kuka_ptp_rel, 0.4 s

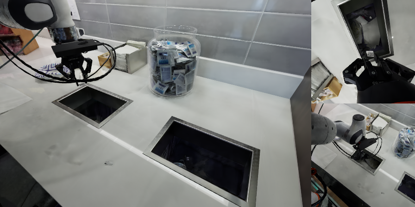R joints -10 8 12 -132 -3 141 -69, 526 21 61, 0 -1 -100, -96 29 0, 31. Camera 245 -575 381, 64 46 -61, 58 -82 -1

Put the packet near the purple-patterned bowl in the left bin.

PTP_REL {A1 -0.40, A2 0.45, A3 -0.18, A4 0.60, A5 0.00, A6 -0.11, A7 -1.09}
GRIP(0.0)
